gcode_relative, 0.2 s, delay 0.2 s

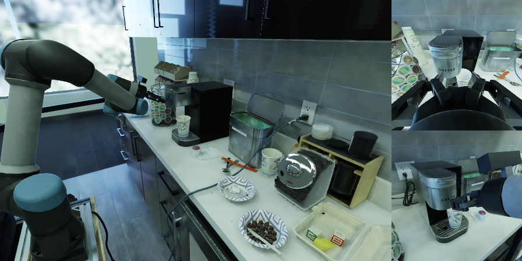R 550 455 273, 90 0 -44, 0 -100 1, 75. Camera 154 -648 599, 45 80 -41, 87 -49 0

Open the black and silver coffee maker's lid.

G91 G1 X5.9 Y-1.2 Z2.4 A0.0 B0.0 C0.0 S74.3
